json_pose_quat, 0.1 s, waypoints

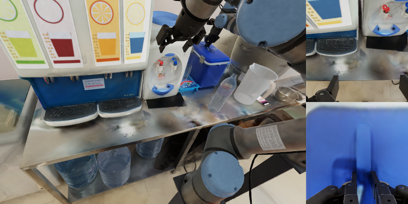R 892 -248 307, 22 0 -98, 1 -100 0, 22. L 371 360 537, 48 1 -88, 0 -100 -1, 87. Camera -79 616 765, 65 -31 -69, -32 -94 12
{"right": {"position": [0.892, -0.248, 0.307], "rotation": [0.001, -0.994, -0.005, -0.109], "gripper": 0.022}, "left": {"position": [0.371, 0.360, 0.537], "rotation": [0.004, -0.969, 0.001, -0.246], "gripper": 0.087}}

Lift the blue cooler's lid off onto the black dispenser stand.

{"right": {"position": [0.892, -0.248, 0.330], "rotation": [0.000, -0.993, -0.009, -0.114], "gripper": 0.000}}
